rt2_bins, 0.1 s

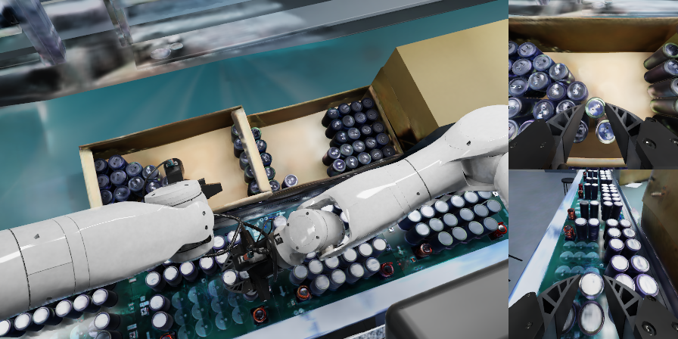R 230 144 73, 0 72 -69, 100 0 0, 35. L 417 185 182, 57 1 -82, 1 -100 0, 42. Camera 98 129 834, 44 -14 -89, -31 -95 0

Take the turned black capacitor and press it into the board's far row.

0 128 128 127 128 128 128 255 128 128 126 128 128 128 138
